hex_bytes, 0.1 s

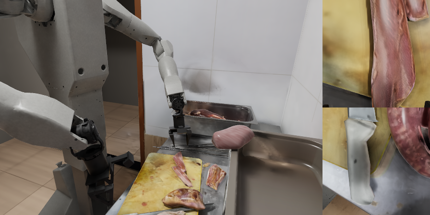R -160 456 494, 25 97 5, 18 1 -98, 89. L 101 533 908, 8 96 -26, -100 7 -6, 66. Base. Head 7 63. Camera 640, 0 34 94, 100 0 0

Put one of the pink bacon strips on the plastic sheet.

8008008008008008000327CB8428037E47F77E643A800800800800800
